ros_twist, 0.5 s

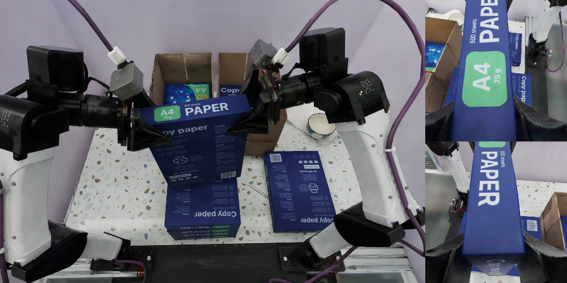R 217 -29 473, -14 98 -17, 99 14 -1, 48. L 197 100 468, 15 -94 -32, -99 -16 1, 48. Camera -80 -1 851, 54 1 -84, 0 -100 -2

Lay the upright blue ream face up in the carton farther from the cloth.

right_twist: {linear: {x: -0.001, y: 0.001, z: 0.000}, angular: {x: 0.00, y: 0.00, z: 0.00}}
right_gripper: {position: 0.006}
left_twist: {linear: {x: 0.001, y: 0.000, z: 0.001}, angular: {x: -0.01, y: 0.00, z: 0.00}}
left_gripper: {position: 0.007}
